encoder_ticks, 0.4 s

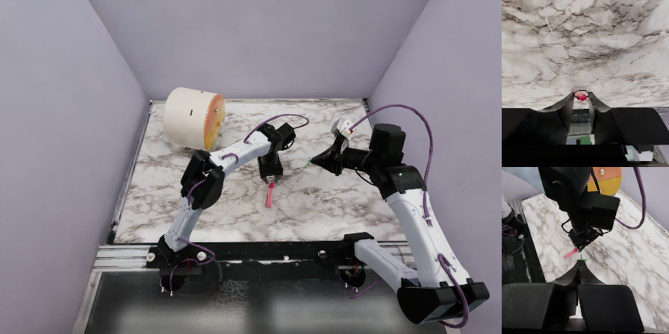R joints 5 54 57 -34 -51 -24, 239 -159 275, 46 83 -33, 87 -49 -2, 2. L joints -49 128 113 -70 2 -55, 271 -41 77, 5 -8 -100, 12 -99 8, 30. Camera -113 44 852, 49 -1 -87, -1 -100 0
2109,2660,2693,1661,1468,1771,2,1494,3506,3334,1257,2069,1423,30

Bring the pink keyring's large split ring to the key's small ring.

2109,2660,2693,1661,1468,1771,0,1521,3298,3121,1411,2124,1532,15
